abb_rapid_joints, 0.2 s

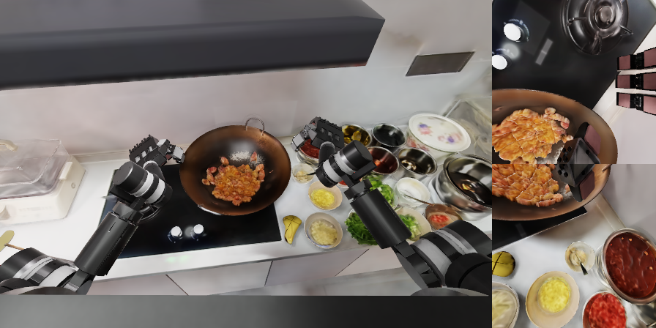R joints 141 -91 -122 -58 -35 53 75, 753 -230 234, 72 64 -28, 35 -68 -65, 117, tips -38 85 166, 69 210 227, 66 238 202, 65 257 170. L joints 49 91 118 69 45 -65 97, 693 283 215, 82 -52 -23, -24 -68 69, 80, tips -25 -97 160, -6 -181 188, -13 -202 162, -13 -221 132. Torso joints 96. Base. Camera 112 -1 937, 62 0 -79, 0 -100 0
T_ROB_R: MoveAbsJ [140.9,-90.9,-122.1,-58.0,-34.6,52.7,75.3], vmax, fine, tool0;
T_ROB_R: g_MoveTo 117.0;
T_ROB_R: Set_thumb [-37.6,84.7,166.3];
T_ROB_R: Set_index [69.3,210.5,226.9];
T_ROB_R: Set_middle [65.6,238.3,202.3];
T_ROB_R: Set_ring [65.4,257.5,169.8];
T_ROB_L: MoveAbsJ [49.2,91.1,118.2,68.7,45.0,-65.0,96.9], vmax, fine, tool0;
T_ROB_L: g_MoveTo 80.3;
T_ROB_L: Set_thumb [-25.1,-96.7,159.6];
T_ROB_L: Set_index [-6.3,-180.7,187.6];
T_ROB_L: Set_middle [-12.6,-202.3,161.6];
T_ROB_L: Set_ring [-12.9,-220.6,132.3];
Set_torso [95.7];
Set_base [0.0,0.0,0.0];

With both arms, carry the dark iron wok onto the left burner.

T_ROB_R: MoveAbsJ [142.3,-92.4,-123.3,-53.5,-33.7,50.9,80.4], vmax, fine, tool0;
T_ROB_R: Set_thumb [-37.3,84.6,166.8];
T_ROB_R: Set_index [68.8,210.3,226.9];
T_ROB_R: Set_middle [64.9,238.1,202.2];
T_ROB_R: Set_ring [64.7,257.3,169.8];
T_ROB_L: g_MoveTo 79.7;
T_ROB_L: Set_thumb [-25.0,-96.8,159.3];
T_ROB_L: Set_index [-6.8,-180.3,187.3];
T_ROB_L: Set_middle [-13.1,-201.6,161.1];
T_ROB_L: Set_ring [-13.5,-220.0,132.0];
